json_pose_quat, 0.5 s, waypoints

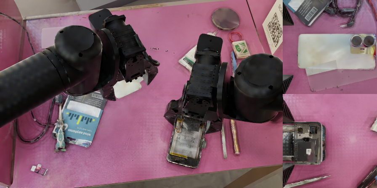R 398 -112 31, 1 0 -100, -38 -93 0, 76. L 508 26 41, 0 0 -100, 36 -93 0, 88. Camera 154 41 773, 42 -5 -91, -13 -99 0
{"right": {"position": [0.398, -0.112, 0.031], "rotation": [0.000, -0.981, 0.194, -0.006], "gripper": 0.076}, "left": {"position": [0.508, 0.026, 0.041], "rotation": [0.000, 0.983, 0.182, 0.001], "gripper": 0.088}}

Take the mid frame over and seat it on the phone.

{"right": {"position": [0.401, -0.114, 0.013], "rotation": [0.000, -0.981, 0.194, -0.005], "gripper": 0.063}, "left": {"gripper": 0.087}}
